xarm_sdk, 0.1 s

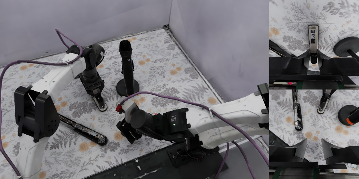R 160 -82 72, 66 49 -57, 59 -80 0, 56. L 376 -2 50, 22 6 -97, 18 -98 -2, 26. Camera -124 -19 729, 55 -19 -82, -34 -94 -1
right.set_servo_cartesian([160.0, -82.1, 72.2, 179.6, -55.3, 36.8])
right.set_gripper_position(524)
left.set_servo_cartesian([375.6, -2.4, 50.2, -178.7, -13.0, 10.2])
left.set_gripper_position(248)

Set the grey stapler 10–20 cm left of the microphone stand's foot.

right.set_servo_cartesian([160.1, -82.2, 72.2, 179.6, -55.3, 36.8])
right.set_gripper_position(522)
left.set_servo_cartesian([379.4, -4.3, 51.7, -179.6, -14.0, 10.5])
left.set_gripper_position(430)
